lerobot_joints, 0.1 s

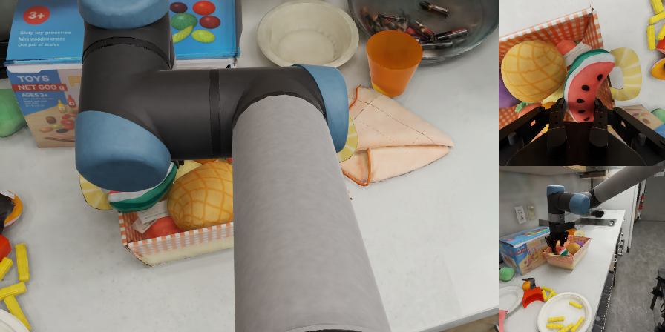R joints -195 -68 95 -124 -89 187, 649 -27 103, 12 -1 -99, 37 93 3, 40. Camera 154 1 775, 55 -16 -82, -29 -96 0
{"j1.pos": -194.8, "j2.pos": -68.4, "j3.pos": 95.2, "j4.pos": -123.5, "j5.pos": -88.9, "j6.pos": 186.9, "grip.pos": 47}

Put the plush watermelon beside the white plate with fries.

{"j1.pos": -194.8, "j2.pos": -69.6, "j3.pos": 93.8, "j4.pos": -121.1, "j5.pos": -88.9, "j6.pos": 186.9, "grip.pos": 0}
